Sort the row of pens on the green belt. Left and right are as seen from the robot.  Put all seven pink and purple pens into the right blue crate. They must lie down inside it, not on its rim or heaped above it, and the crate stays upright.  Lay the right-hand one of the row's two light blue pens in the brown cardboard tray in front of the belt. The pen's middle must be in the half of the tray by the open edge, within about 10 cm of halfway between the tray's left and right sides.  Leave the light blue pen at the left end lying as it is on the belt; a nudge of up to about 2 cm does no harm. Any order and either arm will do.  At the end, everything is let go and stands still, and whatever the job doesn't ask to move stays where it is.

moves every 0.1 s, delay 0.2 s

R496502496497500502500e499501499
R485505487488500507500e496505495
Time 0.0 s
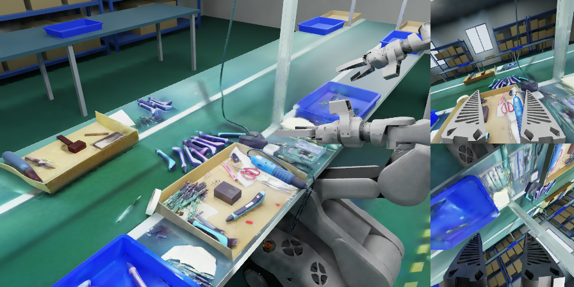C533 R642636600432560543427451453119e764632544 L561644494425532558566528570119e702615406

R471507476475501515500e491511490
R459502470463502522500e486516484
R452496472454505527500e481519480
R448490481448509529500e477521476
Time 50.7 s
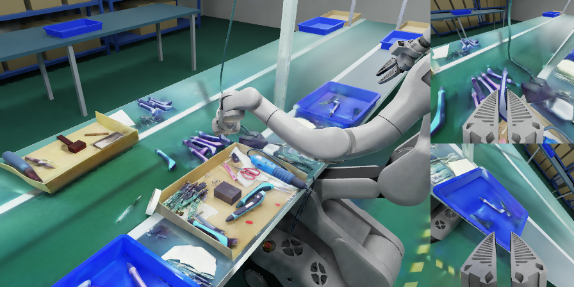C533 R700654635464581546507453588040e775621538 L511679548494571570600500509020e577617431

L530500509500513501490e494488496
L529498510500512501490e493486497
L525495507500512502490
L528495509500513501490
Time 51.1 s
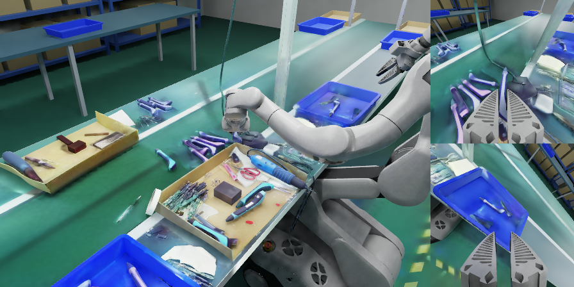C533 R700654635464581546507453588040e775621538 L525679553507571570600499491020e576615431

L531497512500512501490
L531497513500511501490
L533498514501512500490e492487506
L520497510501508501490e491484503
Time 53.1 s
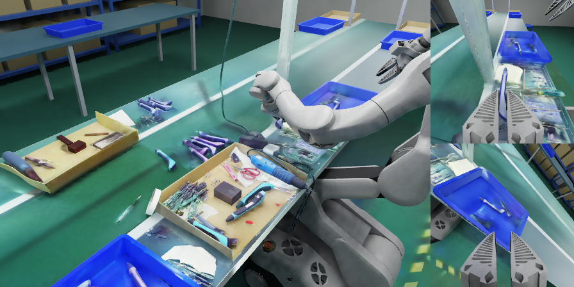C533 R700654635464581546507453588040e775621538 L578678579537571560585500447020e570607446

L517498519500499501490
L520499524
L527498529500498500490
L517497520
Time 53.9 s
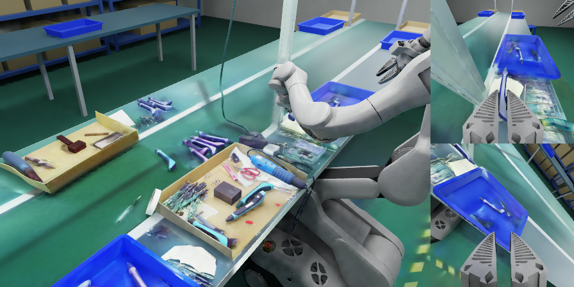C533 R700654635464581546507453588040e775621538 L594677595534571561587500451020e573611460

L515500520500497501490
L515500527500495501490
L524499531500496500490
L516501520
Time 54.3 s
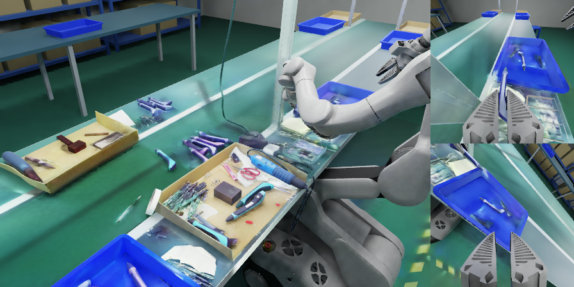C533 R700654635464581546507453588040e775621538 L601676605531571563590500456020e577613468

L516500520500497500490
L516501527500495501490
L523500531500496500490
L516500521
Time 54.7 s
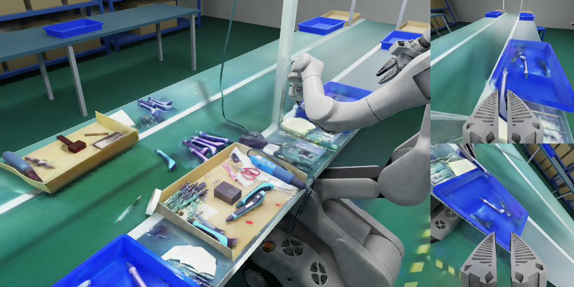C533 R700654635464581546507453588040e775621538 L608676614527571564592501460020e582615477

L515500521500498500490
L516501527
L522500531501498500490
L521499531
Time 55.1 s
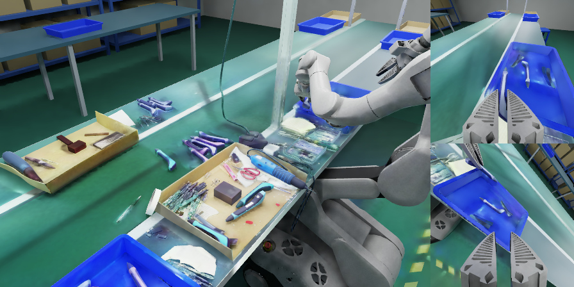C533 R700654635464581546507453588040e775621538 L614677624525571565593500464020e588615486

L521500529
L514509520
L508518513
L502526506
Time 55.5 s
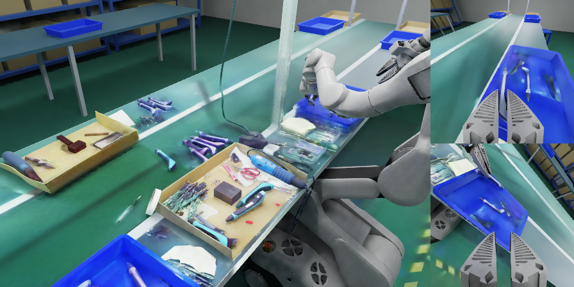C533 R700654635464581546507453588040e775621538 L622678634525571566594499466020e596613495

L501529502
L500527500
L500523500
L500519501
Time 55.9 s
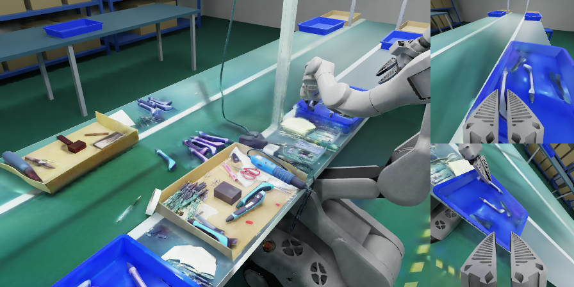C533 R700654635464581546507453588040e775621538 L624688636525571566594500465020e599613497

L500516501
L500509501500500501514
L500504501500500501514e498496501
L500501501500500501513e497496501
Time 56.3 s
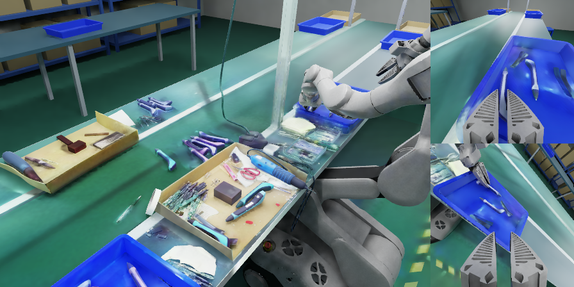C533 R700654635464581546507453588040e775621538 L624694636525571566594500466020e600614498

L495499501
L496500500
L497500500
L498500500
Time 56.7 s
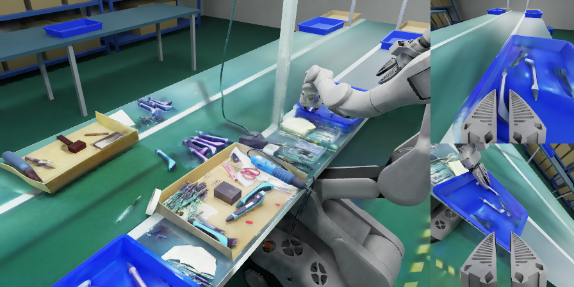C533 R700654635464581546507453588040e775621538 L624695636524571566594500465033e600614498

L496491494
L494482487
L496476480501500500513
L498476475501500499513
L499479473501500499507
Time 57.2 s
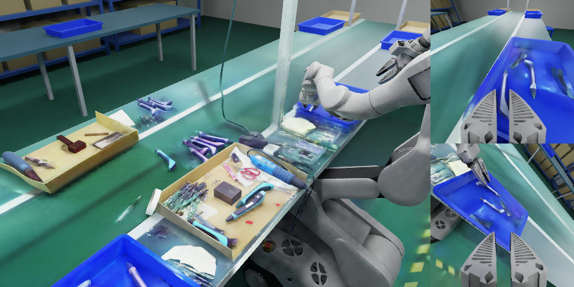C533 R700654635464581546507453588040e775621538 L623689634524571567594501465035e597615494

L500481473502500499500
L501489468
L501498464501500499500
L501503461501500498500
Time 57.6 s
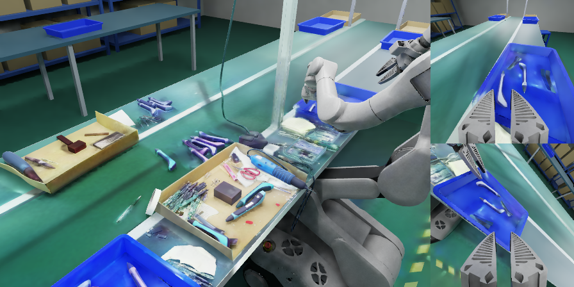C533 R700654635464581546507453588040e775621538 L622680624524568569594501465045e591621483

L502504460501500498500
L502505460501500499500
L502505473
L502504473501500499500
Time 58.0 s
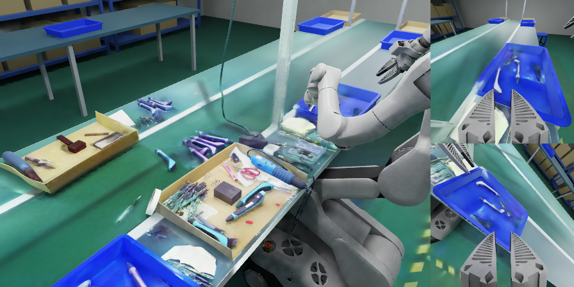C533 R700654635464581546507453588040e775621538 L622679609525566571594501465045e589628469

L502501467
L503503461501500499500e497506459
L503504472e496502470
L501504473501500499500
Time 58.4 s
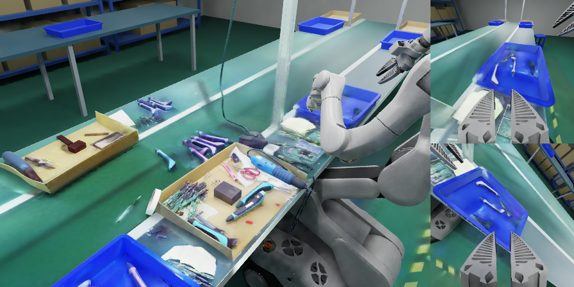C533 R700654635464581546507453588040e775621538 L622679597526565572594501465045e588632457

L502500468
L504503468501500499500
L505499472
L504495473501501499500
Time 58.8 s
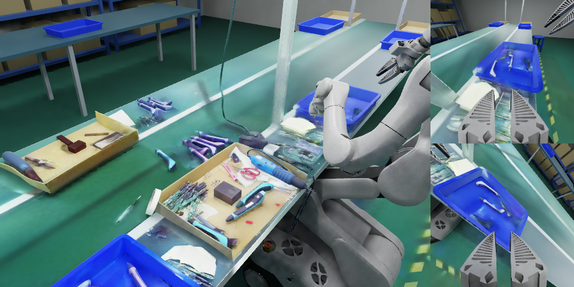C533 R700654635464581546507453588040e775621538 L621679586526563573594501466045e588632443

L503483469502501499500
L505474466503500498500
L506475467
L507480470501501498500e499487470
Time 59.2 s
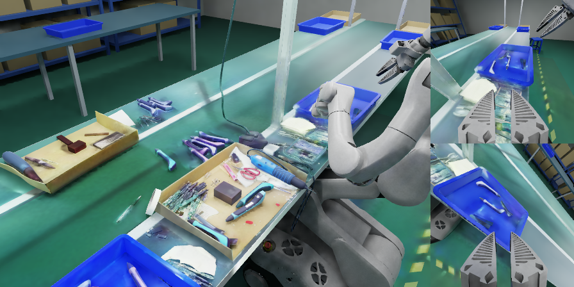C533 R700654635464581546507453588040e775621538 L621672575526560575594502466045e589631431

L506490482e497489482
L501500494
L503500499
L502499500
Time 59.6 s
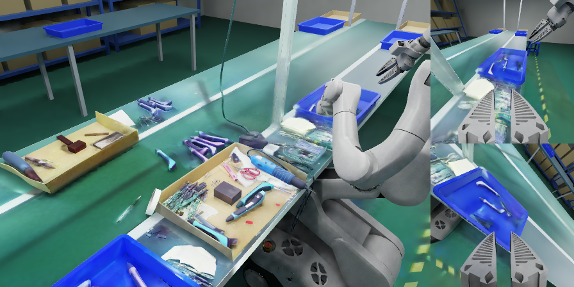C533 R700654635464581546507453588040e775621538 L622666566527559576594501466045e589628421

L502499500
L503499500
L502500500
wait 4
L495499503500499500500e500501502
L477496513502494501500e500503506
L451492527504487502500e501507512
L429488537505481502500e502510518
L411484540506476502500e503512524
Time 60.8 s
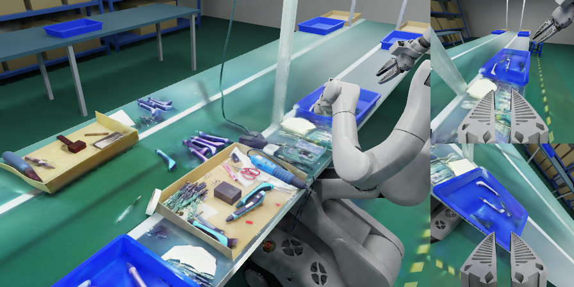C533 R700654635464581546507453588040e775621538 L616665569522558579596502471045e590629423

L396484538507472501500e505514527
L388486531506470500500e507514531
L385491521505468499500e507513536
L388498510504467497500e509512538
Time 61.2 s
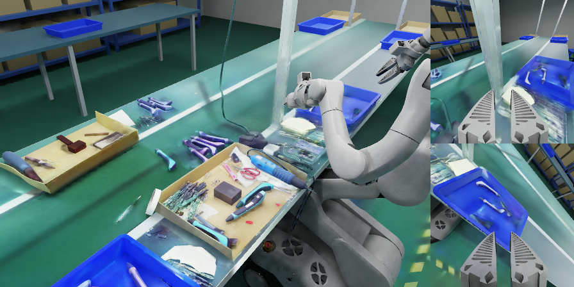C533 R700654635464581546507453588040e775621538 L578660584491551586600505507045e591634432

L397508499502467495500e510510540
L411518490499468494500e510507542
L430526484497470492500e511505542
L449533481496473491500e512502540
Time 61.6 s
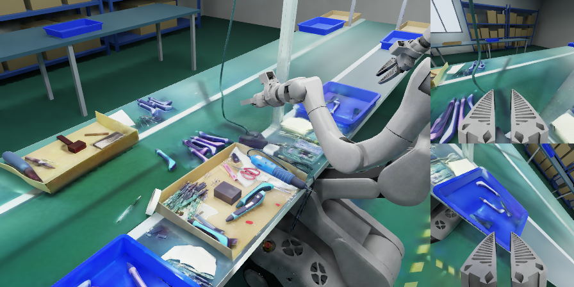C533 R700654635464581546507453588040e775621538 L532662585454550573585501553045e595638446

L468537482495477491500e512500537
L484538484494481491500e511498534
L495534486493485491500e510497531
L502528490494489492500e509496526
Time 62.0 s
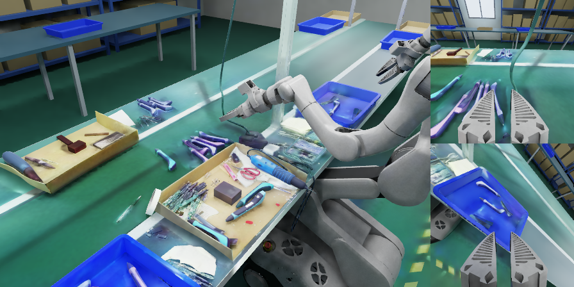C533 R700654635464581546507453588040e775621538 L512677575437561548559498581045e599639461

L506520494495492495500e507497519
L505512497497496497500e504498511
L502504500e501499505
hold
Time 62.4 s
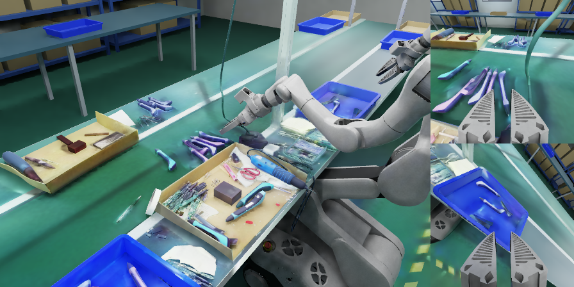C533 R700654635464581546507453588040e775621538 L512688570437570533546500589045e603638470

hold
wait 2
L494508504
L489516508500499500500
L484517508
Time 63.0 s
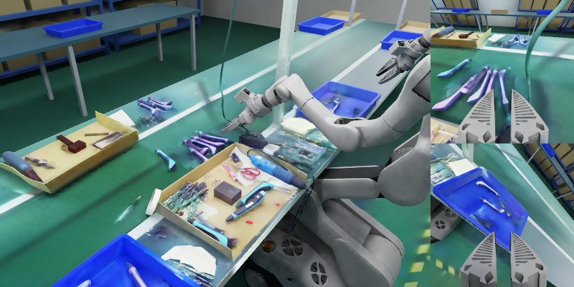C533 R700654635464581546507453588040e775621538 L512689571437571532546500589045e602638471

L482516507
L483513505
L486510505
L488508505
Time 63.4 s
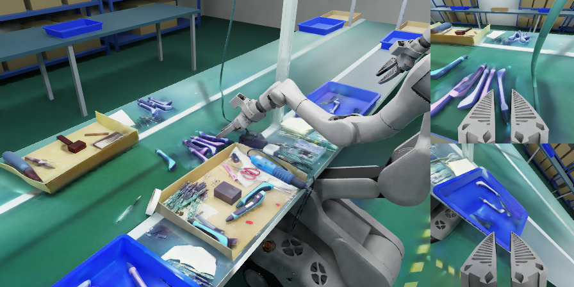C533 R700654635464581546507453588040e775621538 L507696574437571532545500589045e599634473

L488508504
L492504502500500501460
L496499500500500501460
L498498500500500500475
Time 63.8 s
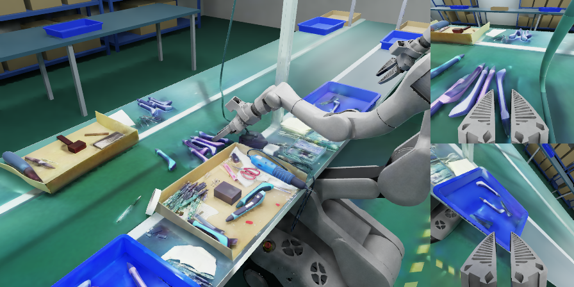C533 R700654635464581546507453588040e775621538 L503700576437571532545500589035e596631475

L499499500500500500482
L499499500500500500482
L499500499500500500482
L497490495
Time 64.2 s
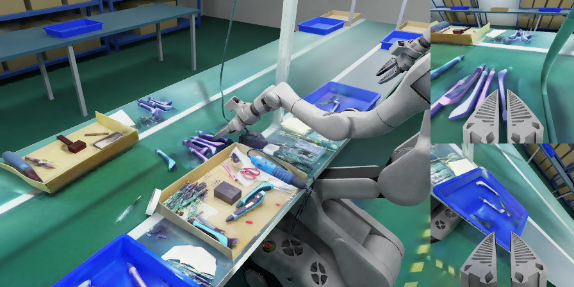C533 R700654635464581546507453588040e775621538 L503700576437571532545500589019e595631475

L495481492
L492475490
L493474489
L492473489
L492472489
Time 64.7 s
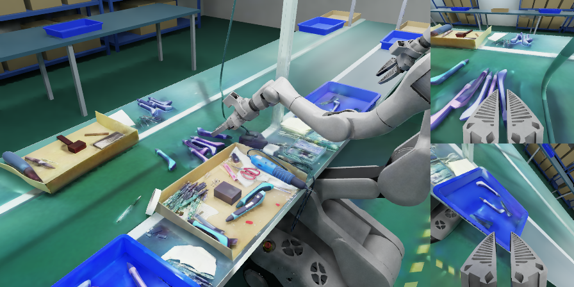C533 R700654635464581546507453588040e775621538 L501693573437571532545500589019e594631473

L492472490
L492473491
L495483495
L497493498
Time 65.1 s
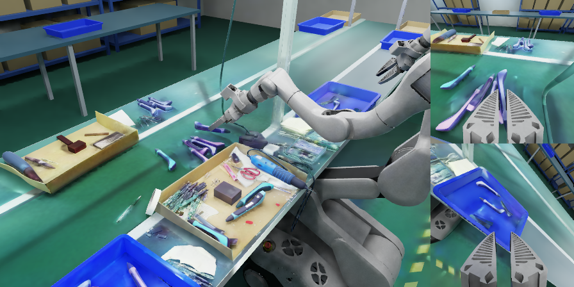C533 R700654635464581546507453588040e775621538 L498683568437571532545500589019e593631472

hold
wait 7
L513499500501504502490
L525499500502508504490
L536505497502512504490
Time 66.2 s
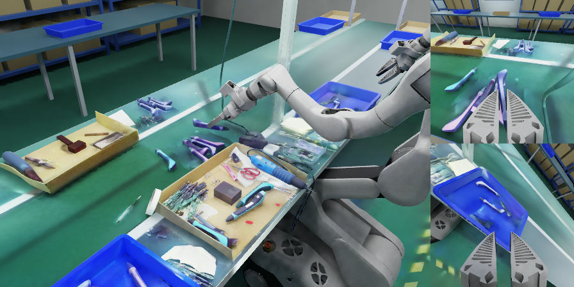C533 R700654635464581546507453588040e775621538 L497679568437570533546500589019e593631470

L538506493501513503490
L534506491501512503490
L534505492501512502490
L536505491501513502490e499504455
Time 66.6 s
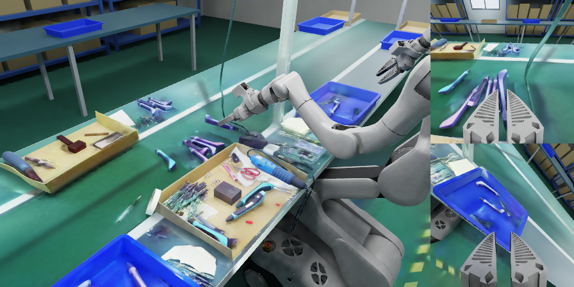C533 R700654635464581546507453588040e775621538 L510677568439565545560500580019e597638458

L535504492501513502490e496499456
L530503488500512502490
L534502490500513502490
L534504492500513501490
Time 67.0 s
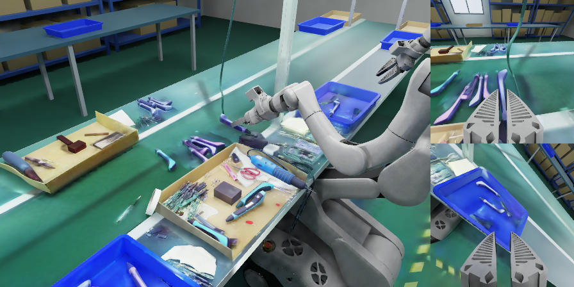C533 R700654635464581546507453588040e775621538 L524677566447562558573500568019e597640442

L534504493500513500490e491486464
L535502494500514500490e489482464
L529501492500512502490
L532502495500512501490
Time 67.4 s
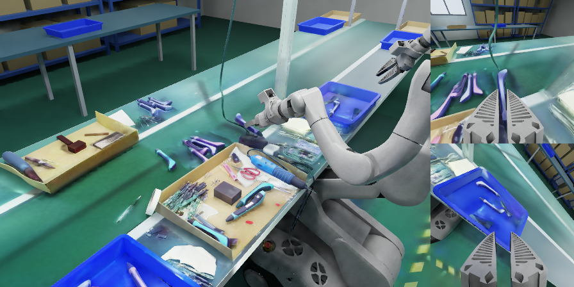C533 R700654635464581546507453588040e775621538 L539677564459561567585499553019e596637429

L537503498499514500490
L534502498499513500490e489480482
L533501501499512500490e488481487
L533500504499512500490
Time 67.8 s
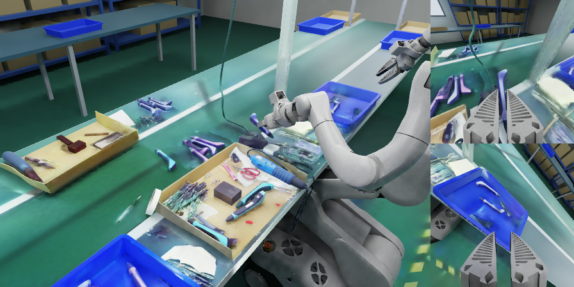C533 R700654635464581546507453588040e775621538 L553677563472561574593500536018e593631420

L534497507500513500490
L520497504500508501490
L518498506500507501490
L528499512499510500490
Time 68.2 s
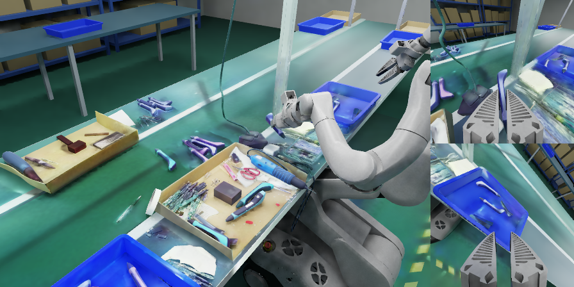C533 R700654635464581546507453588040e775621538 L566678564485562577598500519018e589625417

L532497515499511500490
L519496510500507501490
L520497513500507501490
L527499518499509501490
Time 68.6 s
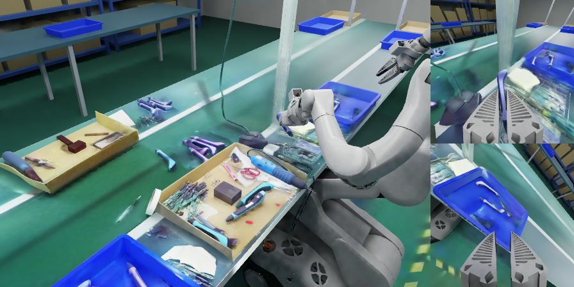C533 R700654635464581546507453588040e775621538 L577677568495563577600500507018e585623420

L529497521499509500490
L517497515500505500490
L517498517500505501490e490494519
L524500521499507500490e488494526
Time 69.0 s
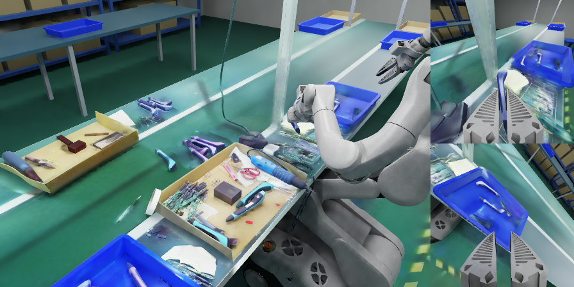C533 R700654635464581546507453588040e775621538 L588677574503564577600500495018e582623427

L523494527500507500490
L515495520500505501490
L516497520499505501490
L521499524499505500490
